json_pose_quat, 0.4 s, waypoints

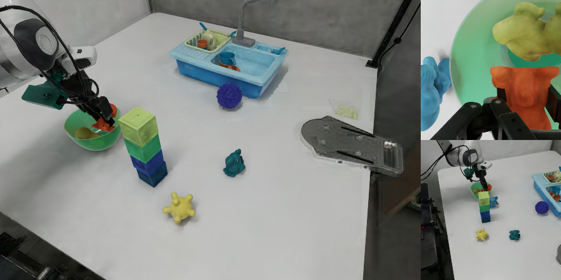R 575 133 65, 14 -23 -96, 7 97 -22, 44. Camera 214 -369 556, 63 29 -72, 43 -90 1
{"arm": {"position": [0.575, 0.133, 0.065], "rotation": [0.075, 0.027, 0.990, -0.113], "gripper": 0.044}}

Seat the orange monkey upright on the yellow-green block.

{"arm": {"position": [0.563, 0.115, 0.189], "rotation": [0.151, 0.188, 0.951, -0.193], "gripper": 0.004}}
